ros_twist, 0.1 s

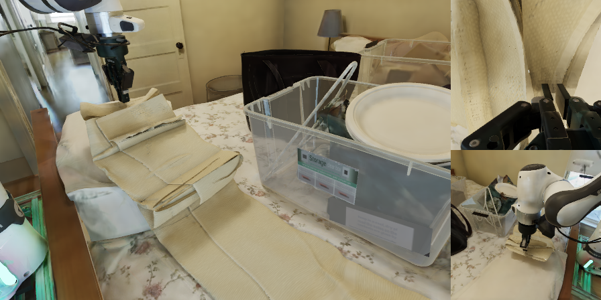R 346 249 275, 0 0 -100, -22 97 0, 12. Camera 185 -547 539, 45 74 -51, 84 -54 -4

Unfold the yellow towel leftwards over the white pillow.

twist: {linear: {x: -0.021, y: 0.129, z: -0.006}, angular: {x: 0.00, y: 0.00, z: 0.00}}
gripper: {position: 0.000}
